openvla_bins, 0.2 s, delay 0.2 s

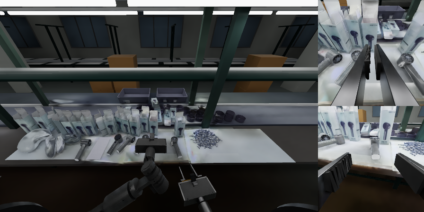R 164 383 662, -19 -36 91, 98 -11 16, 65. L -41 202 725, 1 -14 99, 100 1 -1, 6. Base. Camera 778, 0 -84 -55

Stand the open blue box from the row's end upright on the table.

128 128 128 128 128 128 171 128 128 128 128 128 128 13 136 129 128
